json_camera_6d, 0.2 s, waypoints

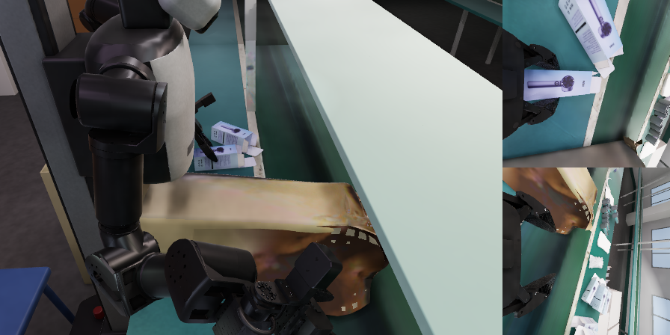R 175 266 660, 72 26 64, 44 53 -72, 92. L -133 -38 1400, 55 74 39, 16 37 -92, 58. Camera 818, 0 -81 -58
{"right": {"position": [0.175, 0.266, 0.660], "rotation": [0.531, -0.803, -0.270, 0.441, 0.534, -0.721], "gripper": 0.092}, "left": {"position": [-0.133, -0.038, 1.400], "rotation": [0.819, -0.568, -0.085, 0.158, 0.366, -0.917], "gripper": 0.058}}

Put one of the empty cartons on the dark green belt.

{"right": {"position": [0.175, 0.266, 0.660], "rotation": [0.531, -0.803, -0.270, 0.441, 0.534, -0.721], "gripper": 0.092}, "left": {"position": [-0.132, -0.044, 1.396], "rotation": [0.819, -0.568, -0.085, 0.158, 0.366, -0.917], "gripper": 0.055}}
